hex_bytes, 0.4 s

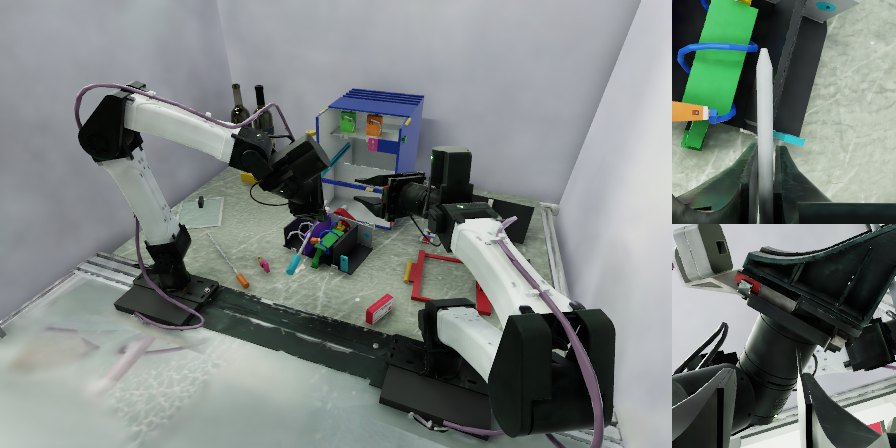R 54 360 631, -59 22 77, -5 95 -31, 26. L -33 469 705, 43 64 64, 90 -33 -28, 5. Camera 627, 0 58 82, 100 0 0

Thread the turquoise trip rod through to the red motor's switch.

8F491285767B86F9CFB3E541830821825772A60FFF
